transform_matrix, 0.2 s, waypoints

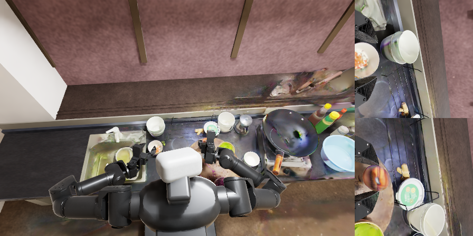R 443 -209 185, 70 -9 -71, -16 -99 -4, 48. L 438 168 193, 82 -34 -46, -38 -93 0, 63. Camera -147 8 1353, 56 -3 -83, -7 -100 -1
right matrix: 0.695 -0.160 0.701 0.443 -0.140 -0.986 -0.086 -0.209 0.705 -0.039 -0.708 0.185; gripper: 0.048
left matrix: 0.428 -0.377 0.821 0.438 -0.172 -0.926 -0.335 0.168 0.887 0.002 -0.462 0.193; gripper: 0.063

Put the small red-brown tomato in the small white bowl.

right matrix: 0.711 -0.176 0.681 0.435 -0.153 -0.984 -0.094 -0.230 0.686 -0.038 -0.727 0.185; gripper: 0.042
left matrix: 0.428 -0.379 0.821 0.438 -0.173 -0.925 -0.337 0.168 0.887 0.003 -0.461 0.193; gripper: 0.062
